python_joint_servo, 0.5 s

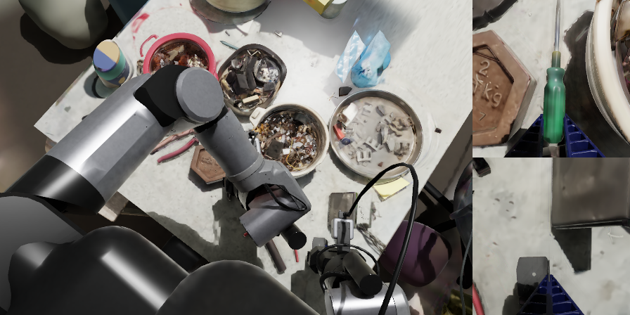R joints -3 -38 31 -126 -24 80 -79, 256 -170 17, 28 19 -94, 55 -83 0, 1. L joints -77 22 -101 -97 57 90 -59, 278 113 16, 23 43 -87, 71 -69 -16, 21. Camera 163 44 889, 15 12 -98, 61 -79 0
right.servo_j([-0.056, -0.669, 0.544, -2.200, -0.417, 1.399, -1.375])
right.gripper.move(0.001)
left.servo_j([-1.346, 0.375, -1.760, -1.686, 0.990, 1.566, -1.031])
left.gripper.move(0.021)

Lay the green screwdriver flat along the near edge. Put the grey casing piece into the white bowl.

right.servo_j([-0.074, -0.676, 0.522, -2.260, -0.443, 1.467, -1.357])
right.gripper.move(0.000)
left.servo_j([-1.378, 0.410, -1.728, -1.763, 1.024, 1.609, -1.050])
left.gripper.move(0.000)
